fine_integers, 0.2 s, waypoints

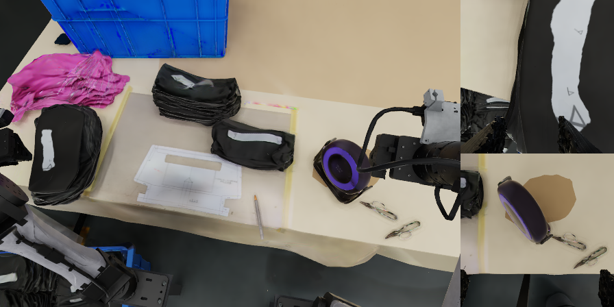R 275 -280 298, 44 -1 -90, -2 -100 0, 94. L 234 539 115, 17 -11 -98, 37 -91 17, 38. Camera 23 -20 752, 43 7 -90, 16 -99 0
27465,-28002,29791,30556,-269,7019,9400,23405,53858,11455,29337,5916,2130,3847

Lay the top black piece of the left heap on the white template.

27463,-28002,29793,30556,-269,7019,9400,23658,54007,10146,29424,5977,2293,3795
